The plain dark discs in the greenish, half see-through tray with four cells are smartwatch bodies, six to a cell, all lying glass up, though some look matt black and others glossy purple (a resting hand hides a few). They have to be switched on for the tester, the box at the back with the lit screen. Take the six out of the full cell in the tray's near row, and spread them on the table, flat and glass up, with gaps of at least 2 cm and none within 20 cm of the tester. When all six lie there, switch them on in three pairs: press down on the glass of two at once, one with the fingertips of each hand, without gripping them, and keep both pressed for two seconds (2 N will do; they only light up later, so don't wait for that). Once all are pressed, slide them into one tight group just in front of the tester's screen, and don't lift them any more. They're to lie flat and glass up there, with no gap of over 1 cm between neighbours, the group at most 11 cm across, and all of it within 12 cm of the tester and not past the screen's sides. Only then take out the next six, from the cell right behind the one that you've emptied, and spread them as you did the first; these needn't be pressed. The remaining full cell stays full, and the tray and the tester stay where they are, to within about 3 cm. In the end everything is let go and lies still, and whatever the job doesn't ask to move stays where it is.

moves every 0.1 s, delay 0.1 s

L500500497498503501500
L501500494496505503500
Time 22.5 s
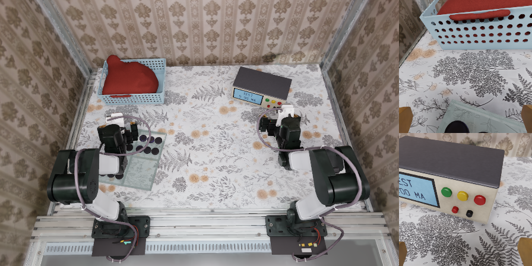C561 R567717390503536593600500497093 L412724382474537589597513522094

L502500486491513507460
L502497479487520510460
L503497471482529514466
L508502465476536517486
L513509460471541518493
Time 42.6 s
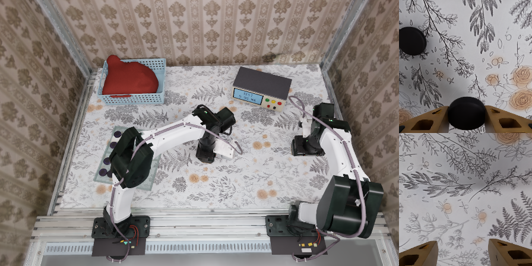C561 R585719348502598520600498498041 L504722347507600503482504402029

R496496493496499502500 L560520488496497505490
R497497493497499502500 L537530487496497507490
R497499494497499502500 L523538489496497507490
R498499496 L506545489496498507490
L502547491497499505490
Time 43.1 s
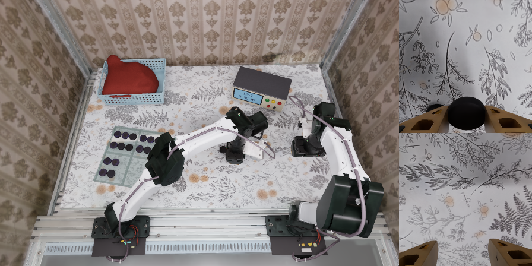C561 R584718346500599516600500499041 L521728346505600501485502401029

L503541493498500503490
L506538495
L509531497501501500514
L508529497500501500512
L507518496500501500508
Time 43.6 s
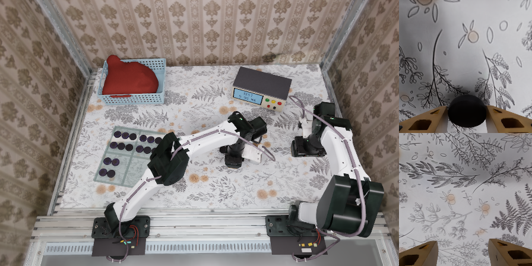C561 R584718346500599516600500499041 L520732345502600500486500401036

L507507495
L505489495
L503471495
L486475493
L468487490499500503500
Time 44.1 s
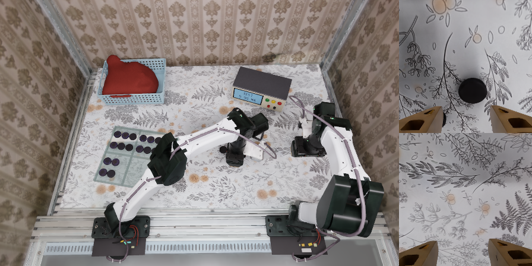C561 R584718346500599516600500499041 L522725346505600501486502401040

L442498487498498504500
L434496494
L429495502504497495500
L431495507506498492500
L432499506506499492500
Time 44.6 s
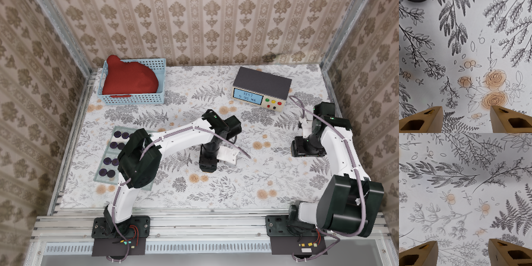C561 R584718346500599516600500499041 L489722339496600495494494400040

L432503504506500493500
L431505504505501494500
L428505503505502495500
L427504503505503495500
L424505501505504496500
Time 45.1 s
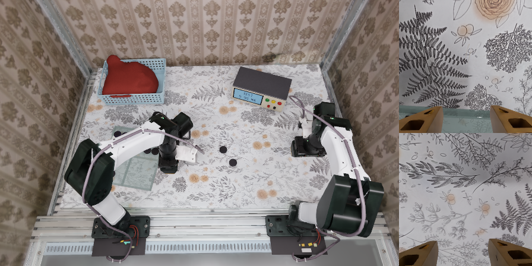C561 R584718346500599516600500499041 L458722337499600496503496400040

L423505500504505497500
L422506499504506498500
L422507498503507499500
L421507496502508499500
L429507496501509500500
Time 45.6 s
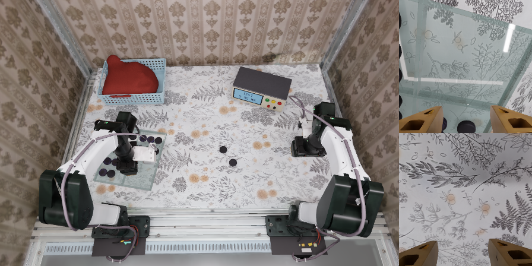C561 R584718346500599516600500499041 L423721336503600499514499401040

L437508495501511500500
L459511496501513500500
L473513499501512500500
L489521503501511500500
L496528503500509500500
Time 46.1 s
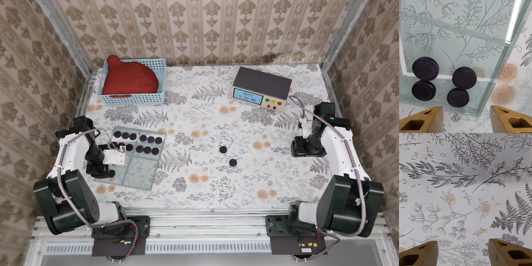C561 R584718346500599516600500499041 L402721334503600500513500401040

L499529503500507499500
L499525504500505500500
L499518505501504500500
L499514504501504500500
L500512502501503500500
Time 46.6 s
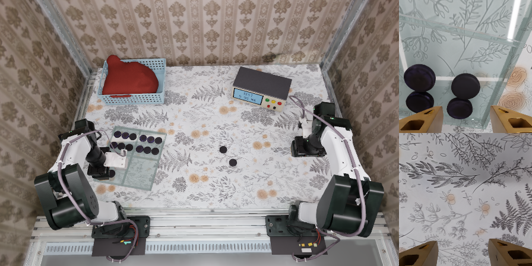C561 R584718346500599516600500499041 L401726334503600500509500400040

L500512501500503500500
L501512500500503499500
L501512500500503499500
L501510500
L500506502
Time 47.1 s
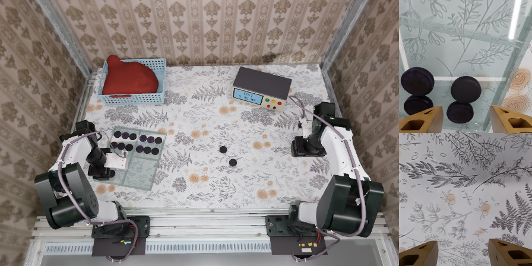C561 R584718346500599516600500499041 L401729334503600499507499400040

L500502503
hold
hold
hold
L502500499
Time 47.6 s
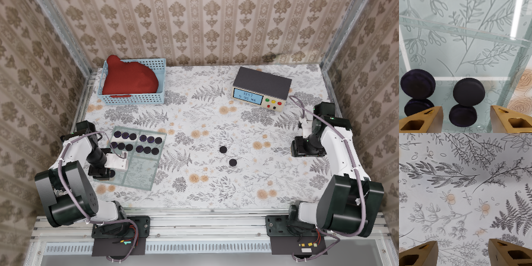C561 R584718346500599516600500499041 L401729335503600500506500400040

L502500499
L502500499
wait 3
L501506498
L501511498
L501515499
L499515502
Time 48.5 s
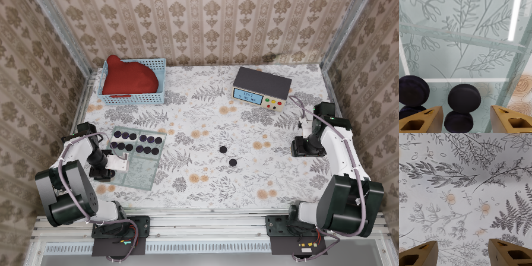C561 R584718346500599516600500499041 L401731333504600499506498400040

L498512505
L498511504
L498507504502500501478
L499504502501500501478
L499503500500500501489
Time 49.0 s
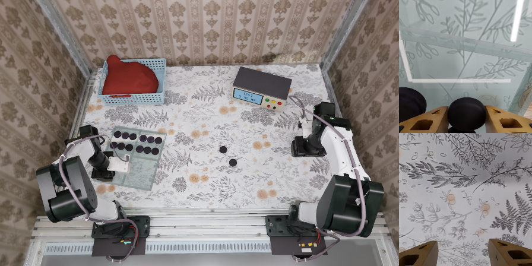C561 R584718346500599516600500499041 L401735334504600501506500400029

L499503499499500501490
L499503499499500501490
L499503499499500501490
L499498499
L499492499
L499482499
L499471499
L499465500
L499462501
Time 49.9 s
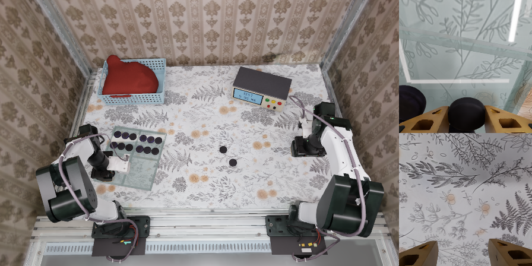C561 R584718346500599516600500499041 L401732335505600499506499400029

L500470498
L501479495
L501484495
L500485498
L499485499
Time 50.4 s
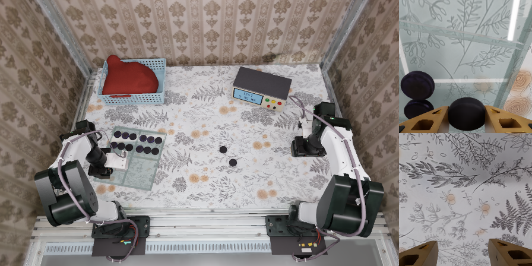C561 R584718346500599516600500499041 L401729334505600498506498400029

L499485500
L498487501
L499492500
L499497498
L499499498
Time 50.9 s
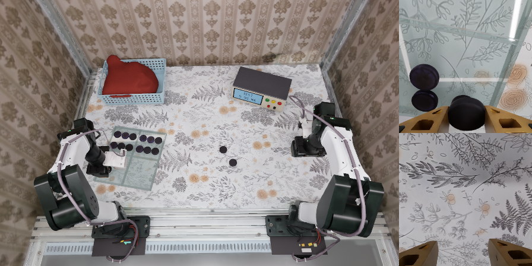C561 R584718346500599516600500499041 L401725334504600500506500400029

hold
hold
L499500502
L499500502
L499500502
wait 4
L507500501
L514500501
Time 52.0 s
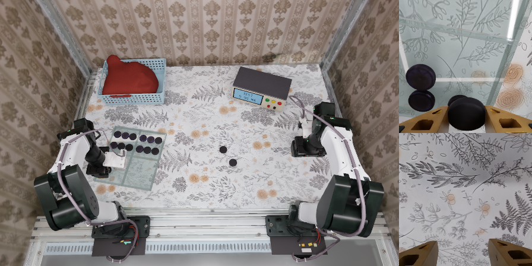C561 R584718346500599516600500499041 L401725334504600499506499400029

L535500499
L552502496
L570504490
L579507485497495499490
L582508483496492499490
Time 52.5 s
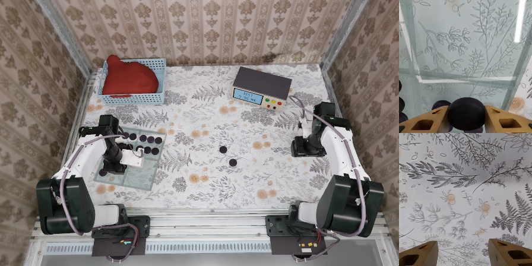C561 R584718346500599516600500499041 L423723336503600504497504400029

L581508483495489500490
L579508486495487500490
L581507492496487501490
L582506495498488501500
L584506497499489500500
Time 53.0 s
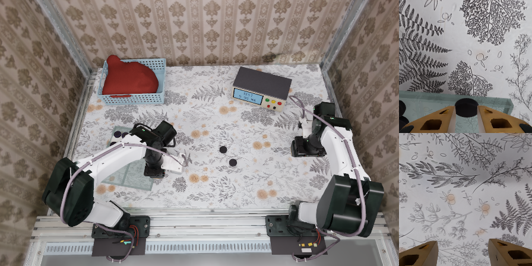C561 R584718346500599516600500499041 L459723331503600500497500400019

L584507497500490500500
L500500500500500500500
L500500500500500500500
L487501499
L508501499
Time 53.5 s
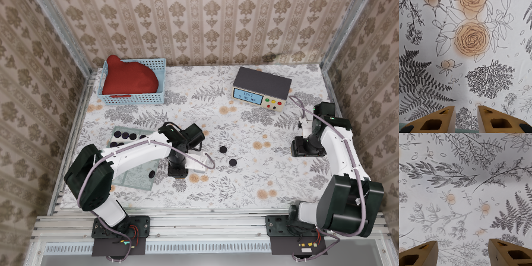C561 R584718346500599516600500499041 L471722332504600503502502400019

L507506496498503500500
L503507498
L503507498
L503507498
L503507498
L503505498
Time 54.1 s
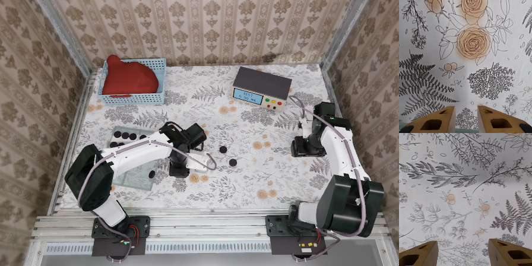C561 R584718346500599516600500499041 L472722331503600502500502400019

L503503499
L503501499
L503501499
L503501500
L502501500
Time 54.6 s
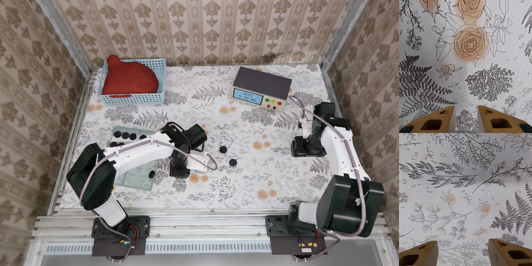C561 R584718346500599516600500499041 L472723331503600501500501400019

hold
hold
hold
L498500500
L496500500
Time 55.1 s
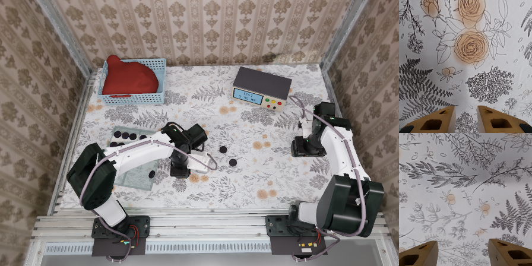C561 R584718346500599516600500499041 L473723331504600501500501400019

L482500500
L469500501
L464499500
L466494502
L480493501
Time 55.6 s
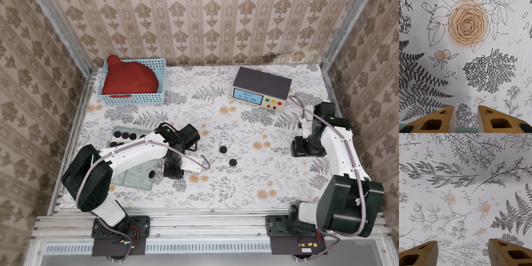C561 R584718346500599516600500499041 L465724331503600500499500400019

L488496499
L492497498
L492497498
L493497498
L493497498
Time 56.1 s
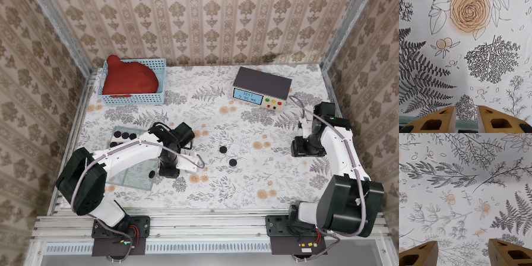C561 R584718346500599516600500499041 L464724331503600500497500400019

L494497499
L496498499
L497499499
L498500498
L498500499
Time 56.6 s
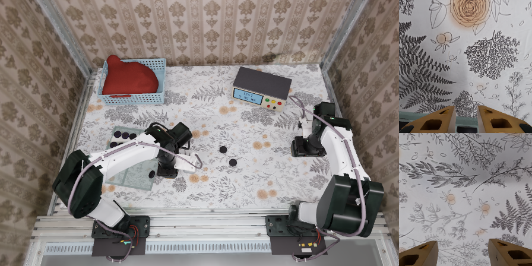C561 R584718346500599516600500499041 L462723331504600501499501400019

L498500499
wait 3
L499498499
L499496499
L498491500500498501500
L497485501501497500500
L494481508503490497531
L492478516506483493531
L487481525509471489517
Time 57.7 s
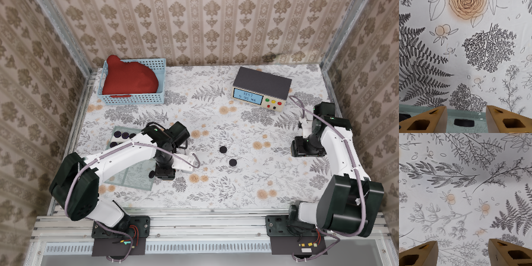C561 R584718346500599516600500499041 L460720331505600502502502400041

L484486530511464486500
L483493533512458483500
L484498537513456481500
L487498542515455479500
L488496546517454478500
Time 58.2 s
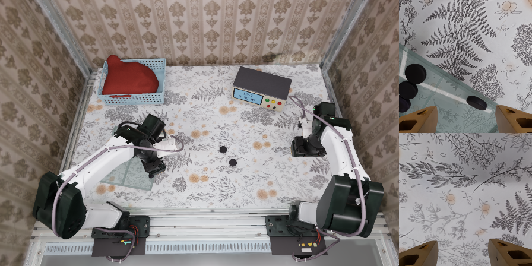C561 R584718346500599516600500499041 L449718338514597520553509416050

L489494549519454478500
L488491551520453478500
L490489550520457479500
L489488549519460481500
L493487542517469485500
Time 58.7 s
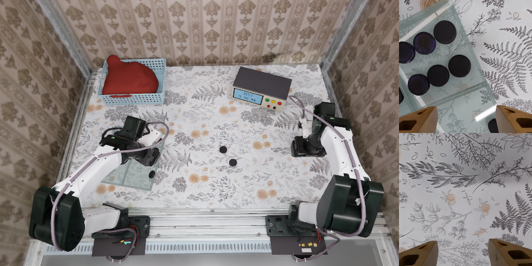C561 R584718346500599516600500499041 L444721349516589542590505456050

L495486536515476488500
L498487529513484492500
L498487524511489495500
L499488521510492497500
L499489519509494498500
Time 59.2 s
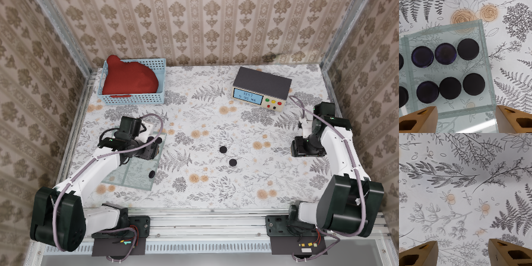C561 R584718346500599516600500499041 L444721353516586549596498472050

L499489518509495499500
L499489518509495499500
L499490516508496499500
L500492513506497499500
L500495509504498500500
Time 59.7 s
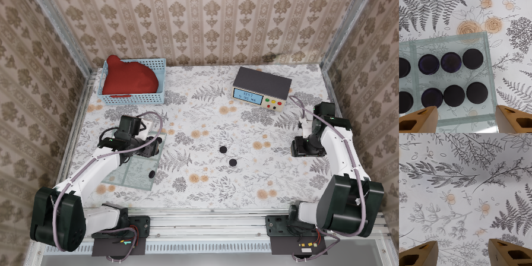C561 R584718346500599516600500499041 L444719357515583554597499476050

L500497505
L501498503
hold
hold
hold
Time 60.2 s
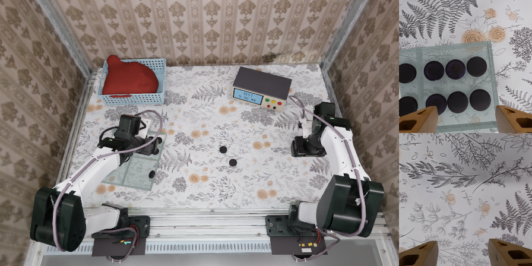C561 R584718346500599516600500499041 L444718358513581556597500477050

hold
L501501497500505500494
L501502495500509500494
L501504486500522499500
L501507478500533498500
L504511468500546497500
L510514460499556497500
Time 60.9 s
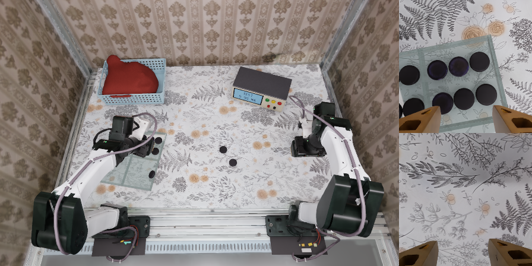C561 R584718346500599516600500499041 L439719356523580555592501460044

L514519453498563497500
L516522446497566496500
L517524443495568495500
L517519442495568493500
L517508447497564491500
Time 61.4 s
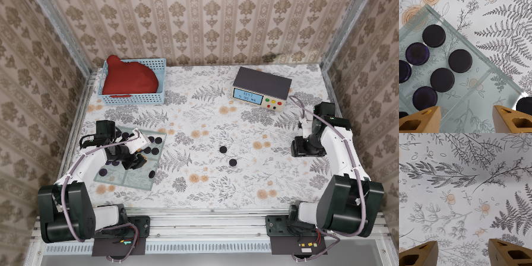C561 R584718346500599516600500499041 L435727345549583526546500411044

L515502450499559489500
L516500455497546489500
L515500459496535489500
L516499467494522490500
L518499473493513490500
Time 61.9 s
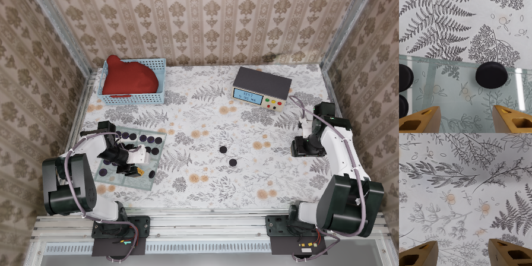C561 R584718346500599516600500499041 L434731339556583501497503400044

L517498476492507491500
L517498477491505491500
L515498477491504491500
L514498478491503491500
L514498478491503491500
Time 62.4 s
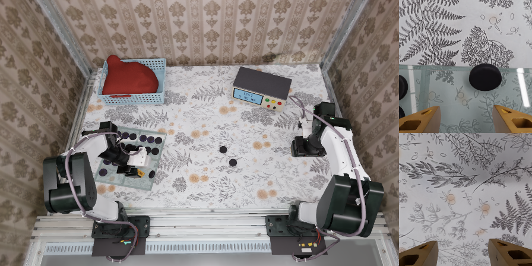C561 R584718346500599516600500499041 L435731338557582498490505401044

L514498478490502491500
L514498478490502491500
L512498479491502492500
L509497481492502494500
L506497485493501496500
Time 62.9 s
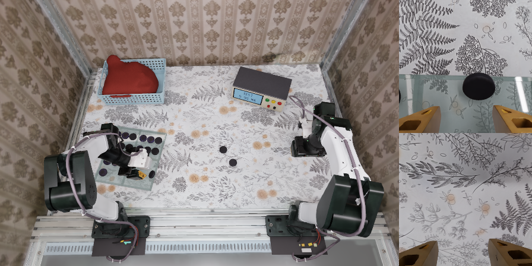C561 R584718346500599516600500499041 L438732335561579495489502401044

L504497490494500498500
L502499494496500499500
L500499497
hold
hold
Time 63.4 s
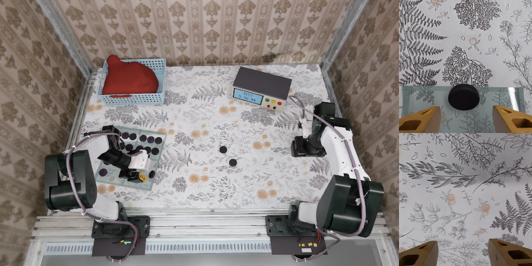C561 R584718346500599516600500499041 L439731332563577490488497401044

L499500502
L499500502
L499500502
L499500502
L499500502
L499500502
L499500502
L499503503
L500505504
L501508504
L503511505
L505512505
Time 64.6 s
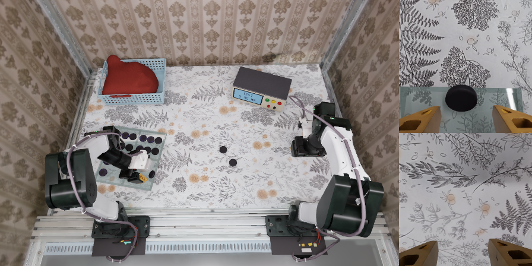C561 R584718346500599516600500499041 L439732332563577489488496401044

L506513504
L505512504
L504511505502498501500
L503508505502498501500
L502506505
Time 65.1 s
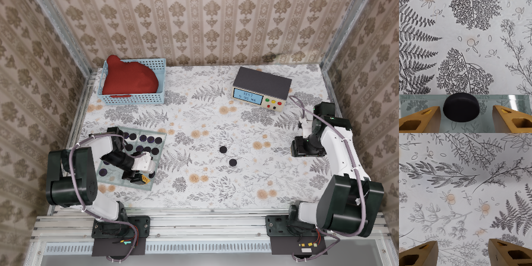C561 R584718346500599516600500499041 L441735332563577488487496401044

L501505504
L500505504
L500505504
L501504504
L501504503
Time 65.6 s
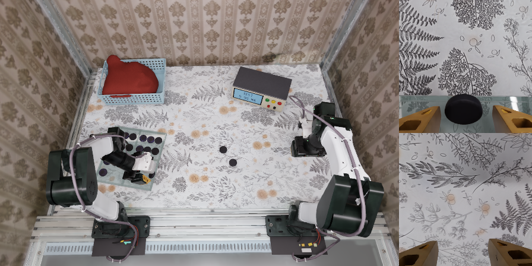C561 R584718346500599516600500499041 L441735332563577489488496401044

L500502502
hold
hold
hold
hold
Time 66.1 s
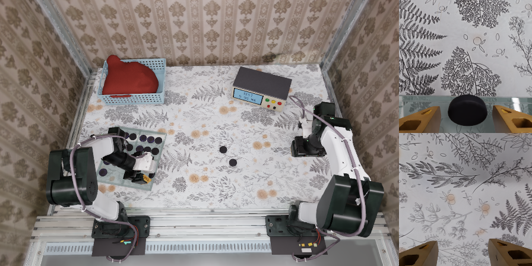C561 R584718346500599516600500499041 L441736333562578490488497401044

hold
L500500500500500500474
L500500500500500500474
L500500500500500500487
L500500500500500500490
L500500500500500500490
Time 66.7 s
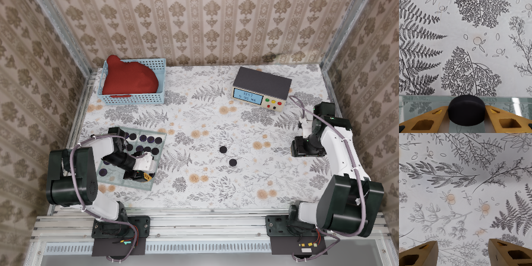C561 R584718346500599516600500499041 L441736333562578490488497401029

L500500500500500500490
L499496500
L498491500
L497482500501500503490
L497473500501500506490
L497468501502500508490
L496469500501500509490
L496479496499500508490
L496487494497500506490
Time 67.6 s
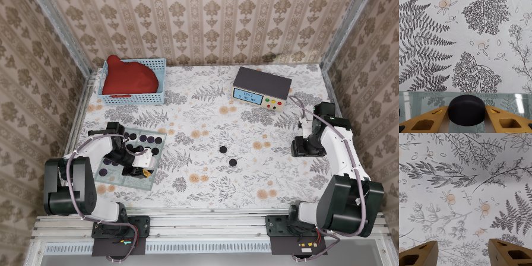C561 R584718346500599516600500499041 L441728334558581493488500401029

L496491495498500504490
L496491498500500504490
L497491499501500503490
L497491500501501503490
L498492500
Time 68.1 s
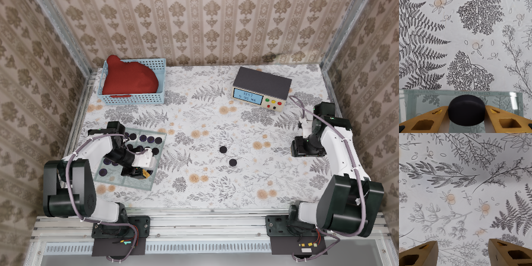C561 R584718346500599516600500499041 L441727333556582492489497401029

L498495500
L499498499
hold
hold
hold
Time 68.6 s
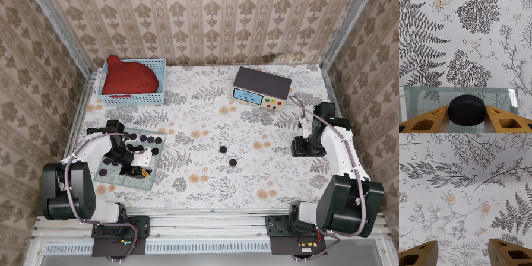C561 R584718346500599516600500499041 L440726333555583491488497401029

hold
L508500501501500501490
L515500500501500502490
L536501499502499506490
L552503501503497510490
L569505503504495513490
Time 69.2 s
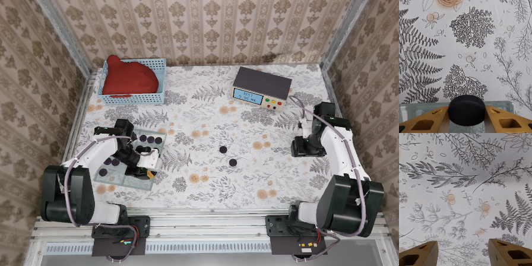C561 R584718346500599516600500499041 L448725331551585488482496402029

L577506507505491515490
L583505515507487515490
L588507519507485516490
L588509519508485516490
L588509517508486516490
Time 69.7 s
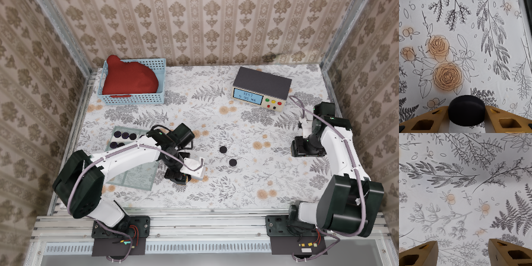C561 R584718346500599516600500499041 L484723326529595488477495403029

L586509513508487516490
L582511508506488518490
L570516503504489519490
L560520501503491520490
L535530500502492519490
